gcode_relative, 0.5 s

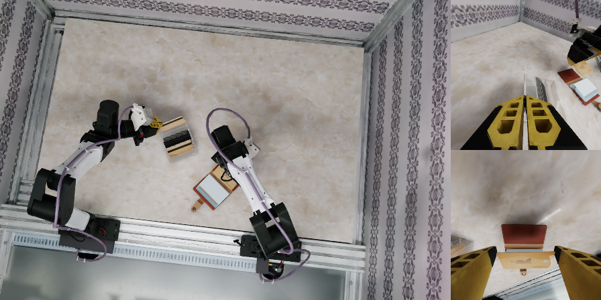R 241 -151 73, -3 -1 -100, -60 -80 2, 84. L 355 105 108, 33 -83 -45, -87 -46 19, 1. Camera 55 -150 1451, 18 2 -98, 11 -99 0

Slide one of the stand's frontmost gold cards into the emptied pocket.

T1 G91 G1 X0.0 Y0.0 Z0.0 A0.0 B0.0 C0.0 S79.8
T2 G91 G1 X0.0 Y0.2 Z-2.1 A0.0 B0.1 C0.0 S0.0
